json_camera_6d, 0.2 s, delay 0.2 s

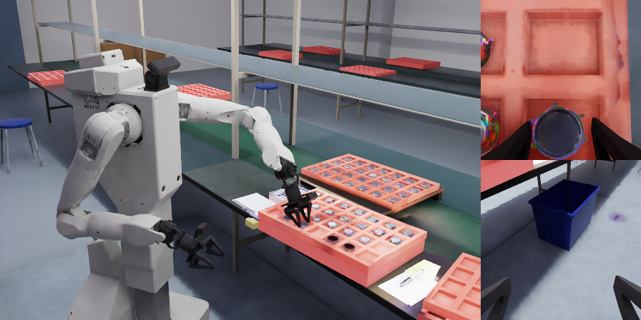R -83 352 1671, 88 43 -22, -38 32 -87, 89. L 243 242 1846, 32 94 -5, -75 22 -62, 51. Base. Camera 952, 0 -94 -34
{"right": {"position": [-0.083, 0.352, 1.671], "rotation": [0.301, -0.845, -0.441, -0.377, 0.320, -0.870], "gripper": 0.089}, "left": {"position": [0.243, 0.242, 1.846], "rotation": [0.573, -0.240, -0.784, -0.754, 0.222, -0.619], "gripper": 0.051}, "base": [0.000, 0.000, 0.000]}

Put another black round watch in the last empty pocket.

{"right": {"position": [-0.083, 0.351, 1.671], "rotation": [0.301, -0.845, -0.441, -0.377, 0.320, -0.870], "gripper": 0.089}, "left": {"position": [0.244, 0.241, 1.846], "rotation": [0.574, -0.240, -0.783, -0.751, 0.226, -0.620], "gripper": 0.034}, "base": [0.000, 0.000, 0.000]}
